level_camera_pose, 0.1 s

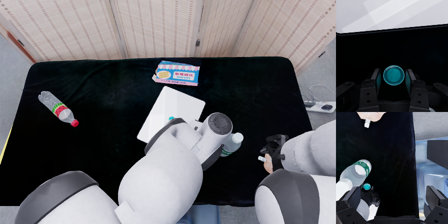R 254 539 65, 0 100 2, -10 1 -100, 85. L 140 844 186, 0 100 0, 50 0 87, 34. Camera 863, -1 92 39, 100 1 0
R564635266500600502490501400085 L535711297500600500550500587034

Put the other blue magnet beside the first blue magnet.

L535711297501600501550499587032
